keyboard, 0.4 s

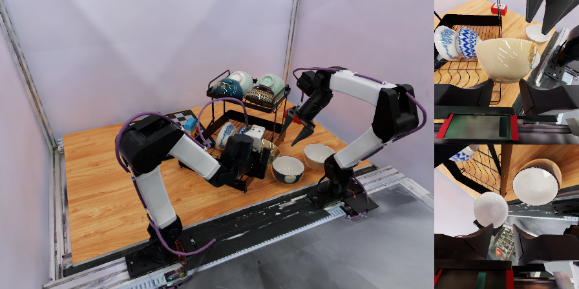R 236 591 862, -57 81 -13, 79 50 -34, 48. L 132 656 806, 52 30 80, 85 -4 -53, 60. Camera 775, 0 58 81, 100 0 0

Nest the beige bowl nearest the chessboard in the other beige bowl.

R> a7 f10 s7 L> f1 x13
